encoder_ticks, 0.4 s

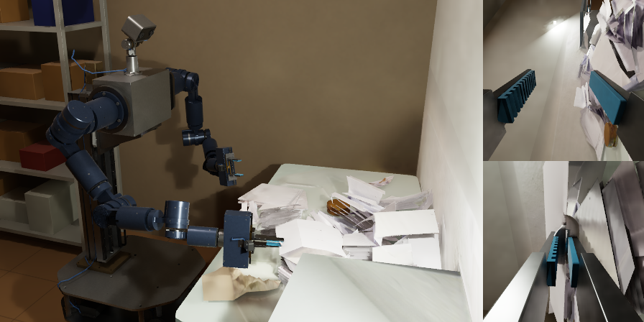R joints 136 -82 88 52 70 -20 -158, 813 -462 180, 97 24 -2, 0 -10 -99, 9. L joints -83 -72 148 -94 144 35 -58, 480 89 168, 74 -62 27, 20 -18 -96, 55. Torso joints 518. Base. Camera 1183 -1747 915, -33 88 -34, 94 35 0
3593,1114,3055,2640,2844,1822,252,9,1104,1227,3734,974,3687,2448,1393,55,518,0,0,2048

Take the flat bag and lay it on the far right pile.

3593,1115,3045,2640,2825,1822,281,0,1104,1227,3734,974,3687,2448,1393,54,518,0,0,2048
